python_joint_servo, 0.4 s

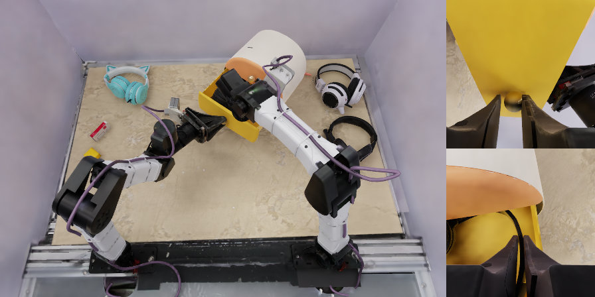R joints 36 116 110 -65 55 72, 429 -143 188, 61 -56 -56, -70 -71 -6, 7. L joints -27 105 45 53 19 -87, 391 2 160, 68 -72 -12, 9 -8 99, 22. Camera -26 -8 898, 40 1 -92, -2 -100 -1
right.servo_j([0.623, 2.029, 1.920, -1.128, 0.954, 1.260])
right.gripper.move(0.007)
left.servo_j([-0.480, 1.829, 0.787, 0.930, 0.325, -1.526])
left.gripper.move(0.022)

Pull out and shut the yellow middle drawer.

right.servo_j([0.676, 2.049, 1.849, -1.075, 1.098, 1.276])
right.gripper.move(0.000)
left.gripper.move(0.000)
